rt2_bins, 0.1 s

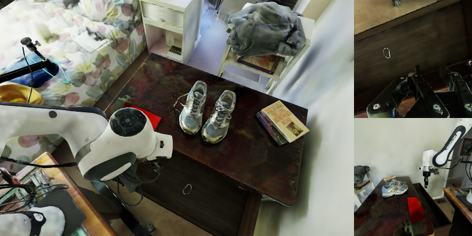R 421 -129 68, 0 0 -100, 7 100 0, 40. Camera 378 -298 709, 35 30 -89, 66 -75 1

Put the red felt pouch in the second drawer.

0 128 128 128 128 128 128 140
